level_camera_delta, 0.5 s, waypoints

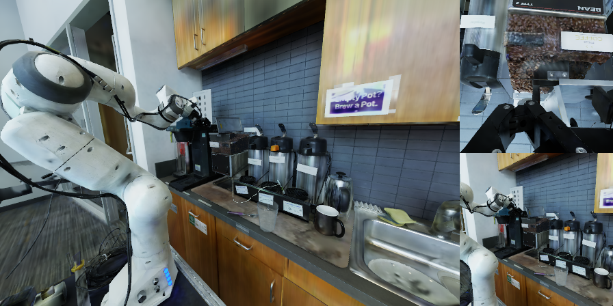R -140 15 946, 55 56 62, -75 2 66, 60. Camera 625, 0 19 98, 100 2 0

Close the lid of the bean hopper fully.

R514434569518502492498
